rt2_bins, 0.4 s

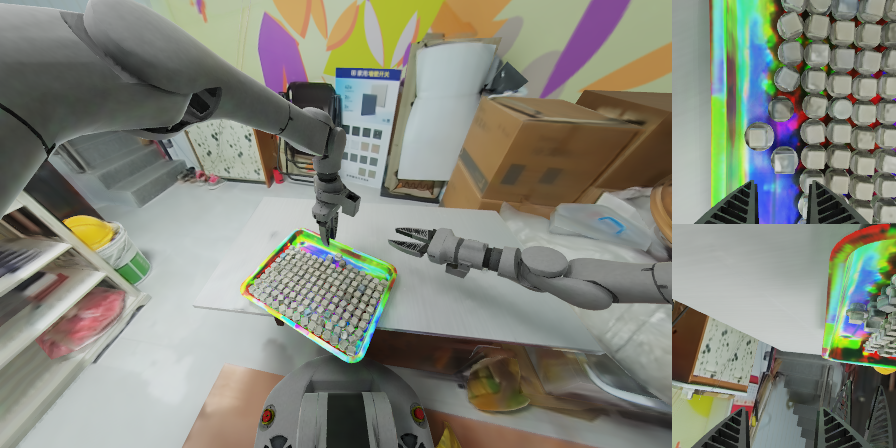R 525 -175 174, 62 72 -30, -78 59 -20, 44. L 558 41 130, -1 0 -100, -87 49 1, 33. Base. Camera 51 25 646, 75 -1 -66, -1 -100 0

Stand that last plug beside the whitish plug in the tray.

1 128 128 128 128 128 128 159 128 128 128 128 128 128 184 128 128 128
